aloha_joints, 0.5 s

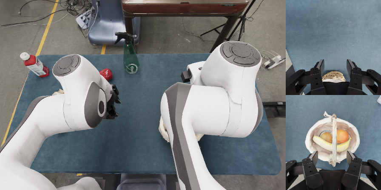R joints -14 -43 22 -155 16 113 -64, 326 -196 291, 1 0 -100, 25 -97 0, 60. L joints 17 -34 -37 -156 -36 125 -124, 347 98 230, 2 -17 -99, 100 -9 3, 47. Camera 138 -35 852, 39 4 -92, 2 -100 -3
[0.293, -0.601, -0.642, -2.715, -0.627, 2.181, -2.158, 0.55, -0.253, -0.755, 0.382, -2.703, 0.279, 1.976, -1.118, 0.70]

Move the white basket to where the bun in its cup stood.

done
